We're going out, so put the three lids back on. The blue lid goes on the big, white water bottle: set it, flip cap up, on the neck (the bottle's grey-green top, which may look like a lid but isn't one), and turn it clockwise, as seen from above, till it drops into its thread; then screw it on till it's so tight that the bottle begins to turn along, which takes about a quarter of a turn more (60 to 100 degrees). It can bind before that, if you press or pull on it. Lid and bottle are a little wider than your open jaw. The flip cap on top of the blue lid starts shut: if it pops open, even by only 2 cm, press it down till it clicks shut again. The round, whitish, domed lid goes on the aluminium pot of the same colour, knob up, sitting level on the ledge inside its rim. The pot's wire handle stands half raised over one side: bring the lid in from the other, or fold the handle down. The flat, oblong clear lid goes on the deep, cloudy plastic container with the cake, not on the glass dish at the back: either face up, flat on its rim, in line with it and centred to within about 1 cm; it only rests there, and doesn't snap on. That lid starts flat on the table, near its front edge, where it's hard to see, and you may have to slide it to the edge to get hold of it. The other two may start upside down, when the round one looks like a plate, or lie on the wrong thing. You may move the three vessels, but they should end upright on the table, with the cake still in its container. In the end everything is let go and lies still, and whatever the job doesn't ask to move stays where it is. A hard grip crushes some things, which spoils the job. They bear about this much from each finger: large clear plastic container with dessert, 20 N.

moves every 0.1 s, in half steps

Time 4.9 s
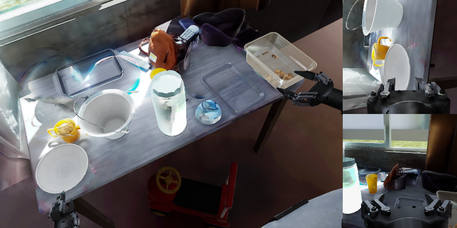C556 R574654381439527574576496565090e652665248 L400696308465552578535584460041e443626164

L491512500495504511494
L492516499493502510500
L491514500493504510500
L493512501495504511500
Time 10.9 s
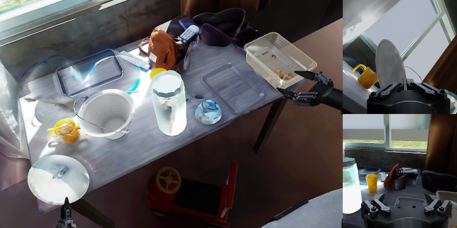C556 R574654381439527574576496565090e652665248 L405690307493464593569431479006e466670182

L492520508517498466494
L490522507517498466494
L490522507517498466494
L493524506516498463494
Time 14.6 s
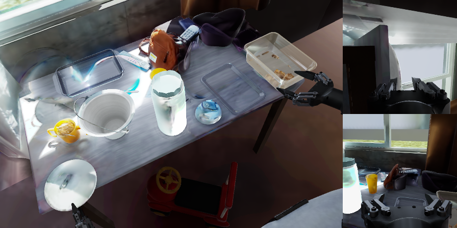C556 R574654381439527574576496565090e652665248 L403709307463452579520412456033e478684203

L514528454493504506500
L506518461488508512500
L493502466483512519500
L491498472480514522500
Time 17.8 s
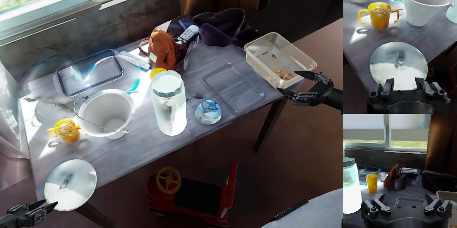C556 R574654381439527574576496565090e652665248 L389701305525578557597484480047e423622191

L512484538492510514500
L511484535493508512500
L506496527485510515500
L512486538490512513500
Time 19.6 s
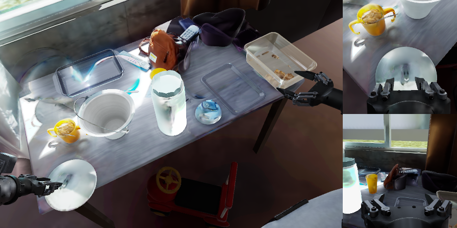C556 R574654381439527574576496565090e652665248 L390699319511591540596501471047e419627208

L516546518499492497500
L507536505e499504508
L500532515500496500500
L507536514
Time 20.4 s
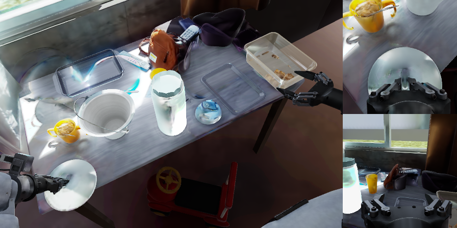C556 R574654381439527574576496565090e652665248 L392710323510591539597500474014e419629211

L500502500500500500485
L502502501500500500488
L502502501500500500488
L502502501500500500488
L507456494
L514412489
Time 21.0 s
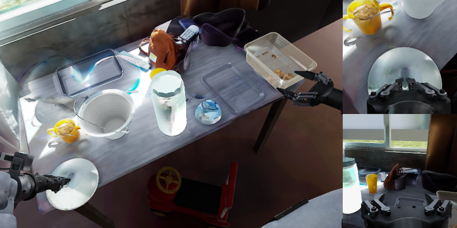C556 R574654381439527574576496565090e652665248 L395705323512591540597499475012e417622210

L512388473500504504490
L528392462499506502490
L530410467499508502490
L522434475
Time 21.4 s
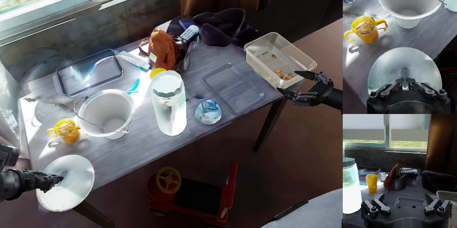C556 R574654381439527574576496565090e652665248 L399686317512591539596500471012e416601204

L525424474
L532416477499504502490
L539400482501506503490e524390480
L542398499501506503490e523396493
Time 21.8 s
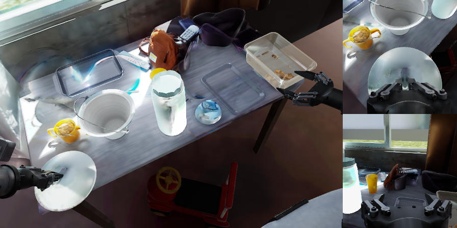C556 R574654381439527574576496565090e652665248 L406672315514591538595499468012e419586202

L539410511501506503490e522408505
L536434531501506503490
L537454545
L537462556500506500490
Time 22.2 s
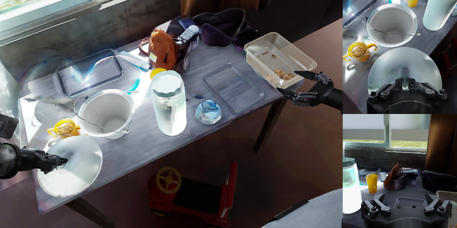C556 R574654381439527574576496565090e652665248 L414659322515591538594500465012e422571207

L533468558502506501490
L521480546e517446551
L522484549500504500490e522442560
L520486555
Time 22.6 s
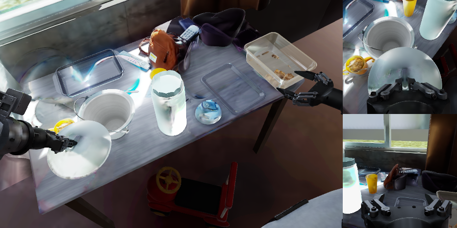C556 R574654381439527574576496565090e652665248 L420655332516591538592500462012e424561219

L522486558499504502490
L523488561
L523488567502504501490e526462575
L524488570e533460578
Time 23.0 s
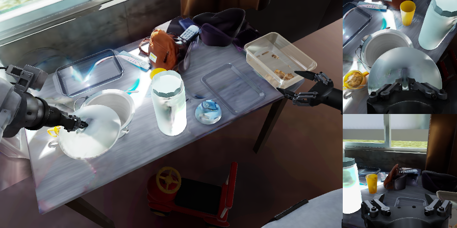C556 R574654381439527574576496565090e652665248 L426653345517591537591500459012e428555233

L506494540
L508498541500502500490
L518496558e529482568
L527492573502504501490e538478578
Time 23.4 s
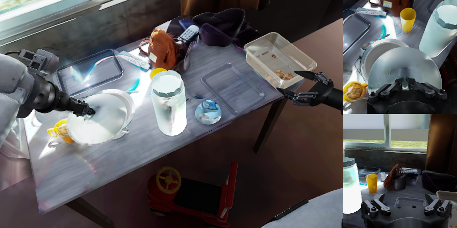C556 R574654381439527574576496565090e652665248 L430652354518591537591499458012e432552243

L518496569501504503490
L516500568500504500490
L518498563
L517502566502504501490e534502567
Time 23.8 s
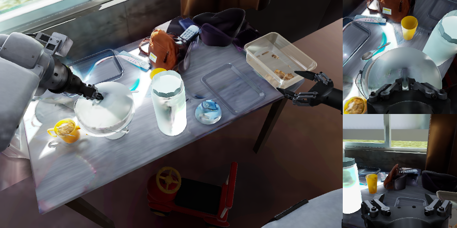C556 R574654381439527574576496565090e652665248 L434653369519591536589500455012e438552259

L518508569e538508573
L508510552501502503490
L498526543502504501490
L496536544
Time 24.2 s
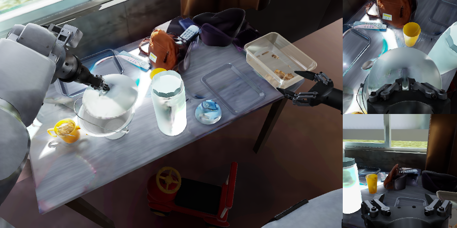C556 R574654381439527574576496565090e652665248 L436657379519591536588500453012e442555270

L498532530500504500490
L492526514e510514526
L485526509e507512518
L482532501
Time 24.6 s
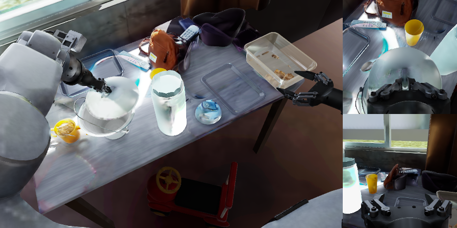C556 R574654381439527574576496565090e652665248 L435664382520591536587500451012e443560275

L488524501
L490516502500502500490
L490512502
L490512502
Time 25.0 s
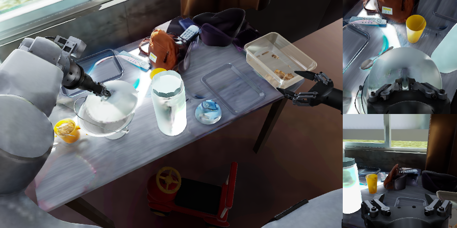C556 R574654381439527574576496565090e652665248 L433668382520591535587500451012e443562277

L494510504
L492510503
L492510503
L495506502
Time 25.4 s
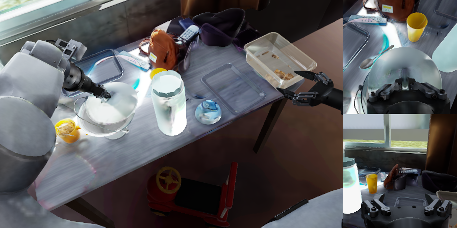C556 R574654381439527574576496565090e652665248 L432671382520591535587500451012e442564278

L495500502
L497496503
L497496501
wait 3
L483506488
L472514479502502501490
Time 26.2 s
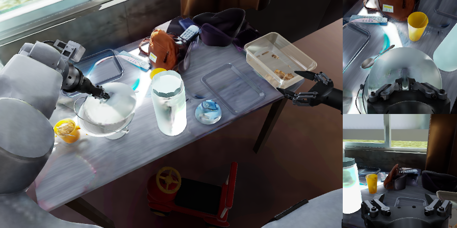C556 R574654381439527574576496565090e652665248 L430672382520591536587501450012e442564277

L476514481
L485514485
L486514487
L482516486500498500490
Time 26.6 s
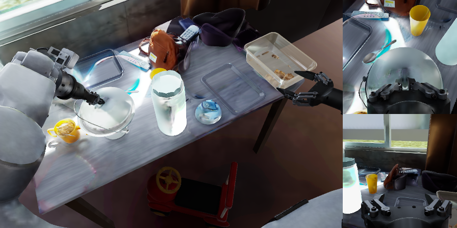C556 R574654381439527574576496565090e652665248 L426674379520591536587501450012e439565275

L491516491
L500516496
L503516497
L501516498
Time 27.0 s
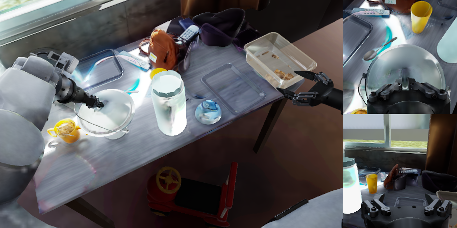C556 R574654381439527574576496565090e652665248 L425677378519591536587502450012e439566275

L501516498
L500516500
L502508501501500498518
L502504501501500498518
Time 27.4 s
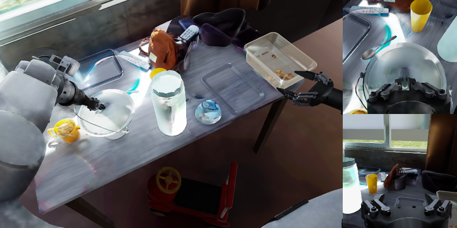C556 R574654381439527574576496565090e652665248 L425679378520591536587501450020e438567275

L499500502500500500515
hold
hold
L503502499
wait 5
R496522505506494487500 L497472492
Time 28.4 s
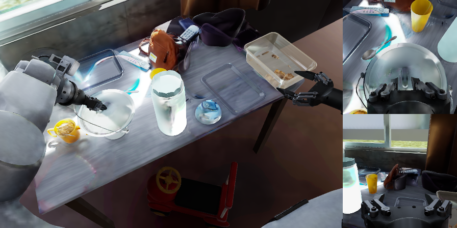C556 R574654381439527574576494565090e653664249 L425678377520591536587501450029e438567275

R493544510511490474500 L492444483
R495540507506492481500e546456516 L490450489
R492540503506490481500e549450522 L502464477509498495505e478476446
R492554508510488472500 L520468461515498491505e464474418
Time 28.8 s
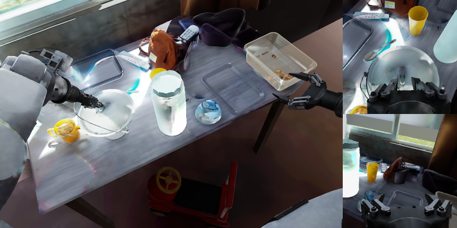C556 R573662383438531572569476569090e662657253 L425670374521589540587502451032e436562267

R493560510509488469500 L534470452523498488513
R491556509508488471500 L555480450526498485510
R493538506506492481500 L546494459515498485506
R493538506508492482500 L547496457517500486511
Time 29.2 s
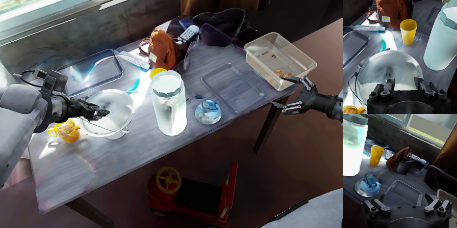C556 R572671385440538570558460571090e667651259 L433666366527580554588502452044e428560249

R494546508511490476500 L548490456525498487510
R496540505506492481500e521470531 L539500456516498488507e467528417
R495538507506490481500e520470535 L545498457516500488511e468538418
R492548508509488474500 L550486456526498485510
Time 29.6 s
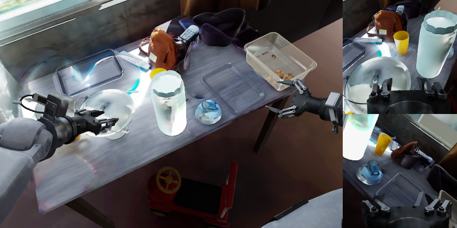C556 R571679387441543569545447572090e671646266 L441665358532568566589502454058e422565231

R495538507506492481500 L544494460519500487506
R493536506508492482500 L545496458517500486511
R493542510511490474500 L548488456526498485510
R493536506506492481500 L540500459518498488506
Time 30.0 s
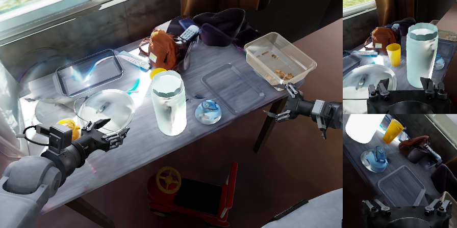C556 R569687389444547568531436570090e673641274 L449664350537554576589501455070e419575215

R494536508508492482500 L544496460516498488511
R493546510511490474500 L547484457526498485510e497588407
R493536506506492481500 L540498459517498486506e500580421
R493536506506490481500 L541494461517496486511
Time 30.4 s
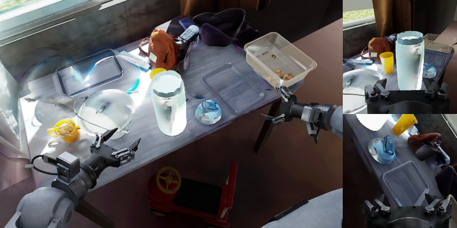C556 R568694390447551568517428567090e674638282 L457662343540540583590500456081e419589200

R495544511511488474500 L547486457526496485510
R497536507507492479500 L543494462519498487507
R494540508507492479500 L520494485508500492500
R493548512512488473500 L504490500
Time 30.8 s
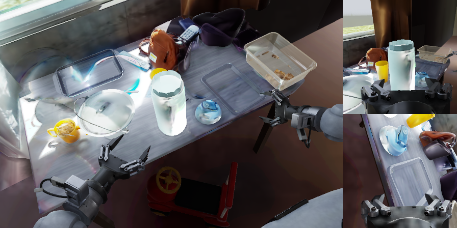C556 R567702392451555568499422562090e673637290 L463661337541529586590499457089e422604188

R497536507508492482500 L499496502
R496532505505494485500
R496534509509492480500
R494534508508492482500
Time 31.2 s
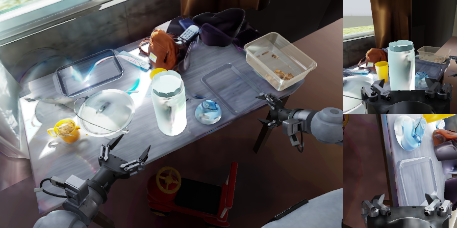C556 R566709394455557569484419557090e671639295 L463661338542528586590499457089e422603188

R497522503502496490500
R497518503501498492500
R498518505505496489500e489522500
R497518503504496491500e490522498
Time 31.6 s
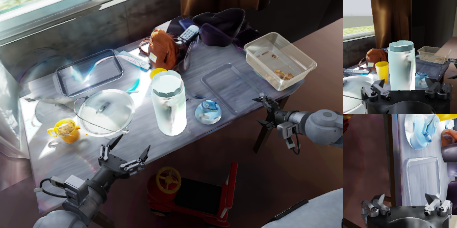C556 R565713395457559569476419554090e669642297 L463661338541528587590499457089e422603188

R497516501503498493500
R497516503503498493500
R497516503501496492500
R498516504501496492500
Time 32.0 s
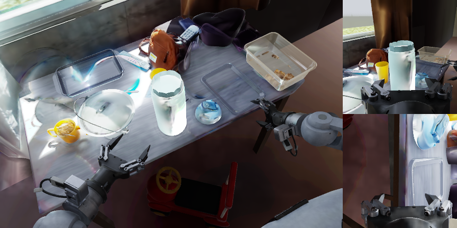C556 R565715395459559569470420552090e667644297 L463661338541528587590499457089e422603188

R499508502e492516494
R498506499e496516489
hold
hold
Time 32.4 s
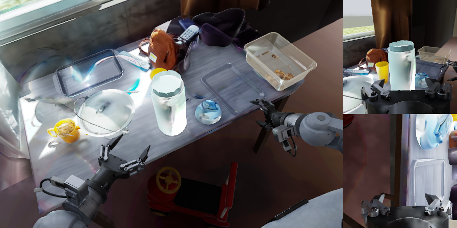C556 R565716396459560569469420551090e666647297 L463661338541528587590499457089e422603188

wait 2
R493510521501498498500
R486518542
R485522553502498501500
R485524553502496501500
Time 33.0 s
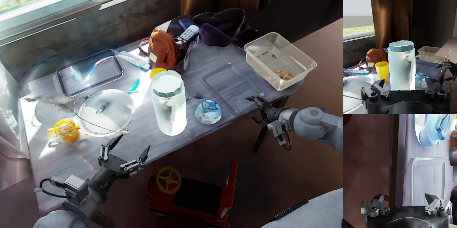C556 R562720403458559569468419550090e662651300 L463661338541528587590499457089e422603188

R491522535
R495516517
R497514503
R500512500
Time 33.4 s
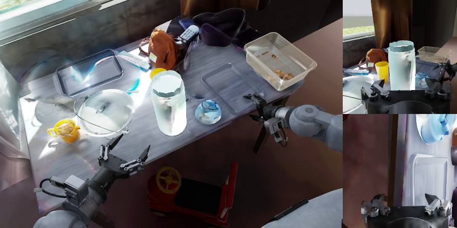C556 R561722407457559569468419549090e659654301 L463661338541528587590499457089e422603188

R501512498
R502514496
R500516496
R501518494
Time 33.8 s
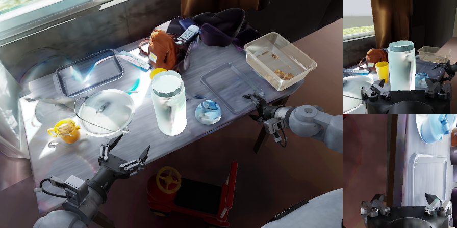C556 R560722408457558570468418548091e659654301 L463661338541528587590499457089e422603188

R512516477
R522516460
R527516455
R524516460
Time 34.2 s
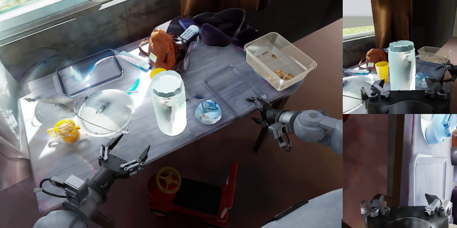C556 R563722403457557570468418548091e662652299 L463661338541528587590499457089e422603188

R522516466
R515516476
R512516477
R512516477
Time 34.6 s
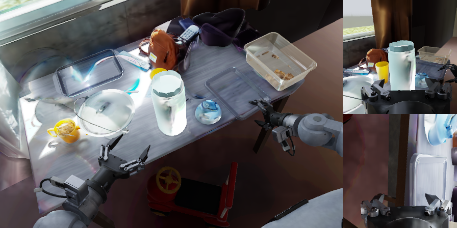C556 R565722400457557570468418548091e665649296 L463661338541528587590499457089e422603188

R513516475
R515516476
R514516478e506498485
R514516478e506498485
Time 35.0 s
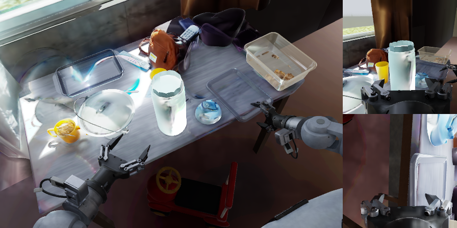C556 R567722397457557570468418548091e666648295 L463661338541528587590499457089e422603188

R510516483
R506516485
R506516487
R505516489
R505516489
R505516489
R505516489
R505516489
R505516489
R505514489
R505514489
R504516491
R504516491
R504514491
R504514491
R504516491
R504502491
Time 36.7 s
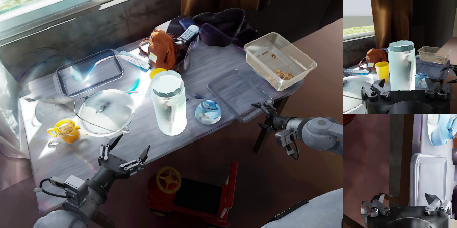C556 R567723396457557570468418548091e667648294 L463661338541528587590499457089e422603188

R504486491
R506472487510500507480
R505460489528500517480
R506464492531500518464
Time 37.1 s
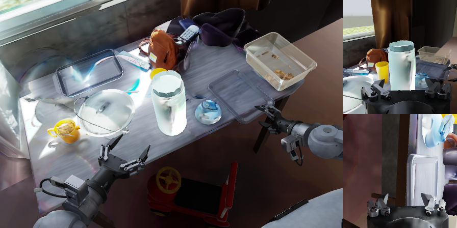C556 R569718393454547575474412539069e669645289 L463661338541528587590499457089e422603188

R502468495529500519474
R502472501527500518464
R503478503526500516476
R500486509517500510481
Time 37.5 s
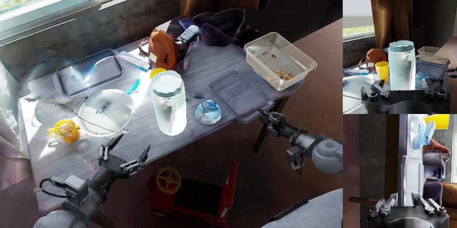C556 R569714392449528581484404523029e669648282 L463661338541528587590499457089e422603188

R499496508509502504491
R495490511507500503491
R493490510507500505494
R495488511505500502478
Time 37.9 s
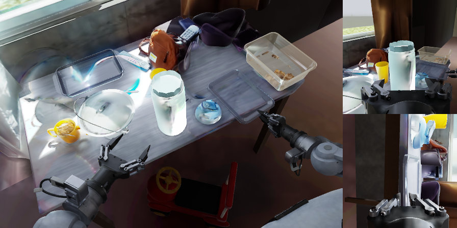C556 R569714393449524582486403520016e668650281 L463661338541528587590499457089e422603188

R495490507504500502480
R498496504500500500489
R499498502500500500490
R499498502500500500490
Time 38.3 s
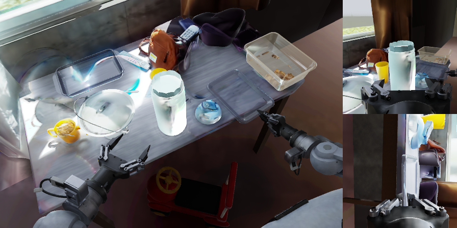C556 R569714393449523583487403519011e668650281 L463661338541528587590499457089e422603188

R499462502507500505490
R499426502514500508490
R502398505515500506490
R506390507509500504492
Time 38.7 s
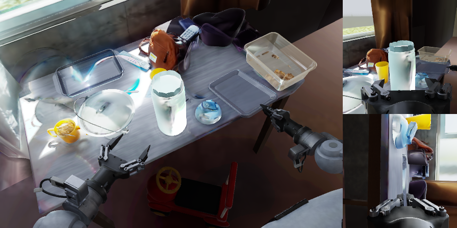C556 R569703393448517584490402514007e670647280 L463661338541528587590499457089e422603188

R506380511505500502494
R505374513505498502494
R517386521505498502494
R531406529e519448491
